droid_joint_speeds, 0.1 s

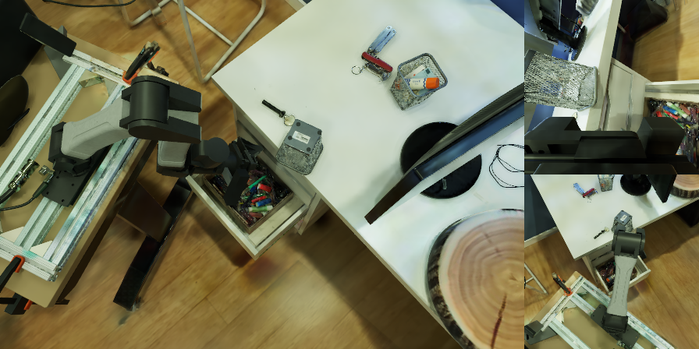R joints 27 142 34 76 -6 57, 333 233 -29, 71 48 -52, -10 -66 -75, 38. Camera 508 -100 1031, -12 26 -96, 90 43 0

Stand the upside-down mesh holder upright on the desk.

[0.51, -0.69, -0.25, 0.05, 1.13, -0.36, 0.10]
